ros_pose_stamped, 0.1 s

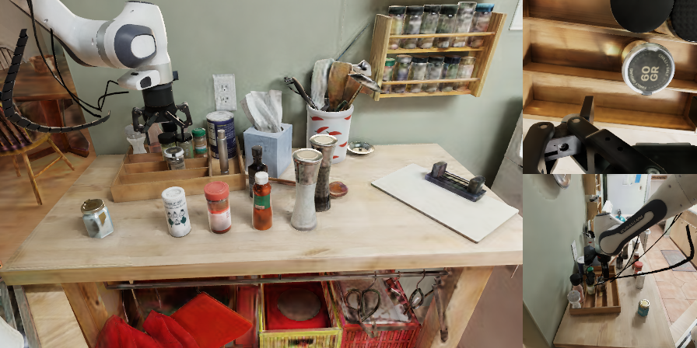R 499 235 132, 0 1 -100, 89 -45 -1, 88. Camera 165 -562 510, 56 66 -51, 75 -66 -3
pose: {position: {x: 0.4994, y: 0.2352, z: 0.1323}, orientation: {x: -0.850, y: -0.526, z: -0.003, w: 0.005}}
gripper: {position: 0.0879}

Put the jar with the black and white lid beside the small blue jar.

pose: {position: {x: 0.5173, y: 0.2481, z: 0.1245}, orientation: {x: -0.866, y: -0.500, z: 0.000, w: -0.001}}
gripper: {position: 0.0877}
